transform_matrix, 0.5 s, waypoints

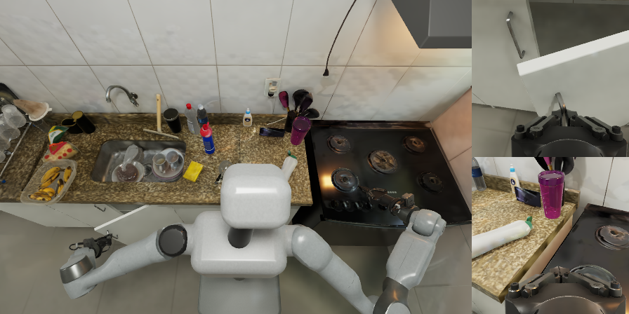R 291 -567 216, 70 40 -59, 48 -88 -2, 0. L 129 750 -148, 58 10 -81, 15 -99 -2, 9. Camera -162 -4 1275, 50 2 -87, 2 -100 -1
right matrix: 0.523 0.481 0.704 0.291 0.265 -0.876 0.402 -0.567 0.811 -0.024 -0.585 0.216; gripper: 0.000
left matrix: 0.802 0.145 0.579 0.129 0.105 -0.989 0.102 0.750 0.588 -0.021 -0.809 -0.148; gripper: 0.009

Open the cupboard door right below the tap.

right matrix: 0.523 0.481 0.704 0.291 0.266 -0.876 0.402 -0.567 0.810 -0.023 -0.586 0.216
left matrix: 0.861 0.158 0.483 0.065 0.140 -0.987 0.074 0.704 0.489 0.004 -0.872 -0.147; gripper: 0.000
